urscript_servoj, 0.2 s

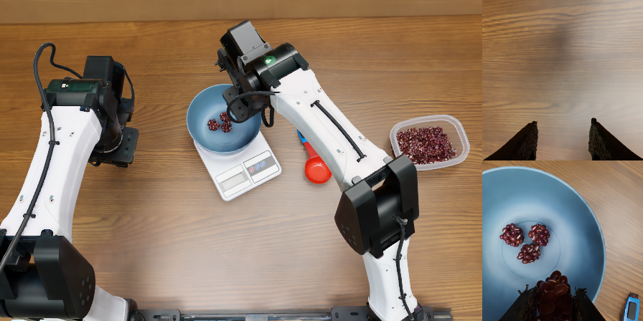R joints 31 125 118 -64 -2 -1, 433 15 158, 27 20 -94, 55 -84 -2, 19. L joints -2 98 85 -76 -12 5, 316 276 169, 2 21 -98, -12 -97 -21, 33. Camera 40 11 904, 34 1 -94, -1 -100 -2
servoj([0.5496, 2.1853, 2.0527, -1.1182, -0.0339, -0.0160]) # right
rq_move(201) # right
servoj([-0.0320, 1.7175, 1.4810, -1.3207, -0.2055, 0.0887]) # left
rq_move(162) # left

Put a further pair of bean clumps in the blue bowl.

servoj([0.6070, 2.3683, 2.2949, -1.1979, -0.0201, 0.0114]) # right
rq_move(235) # right
rq_move(164) # left
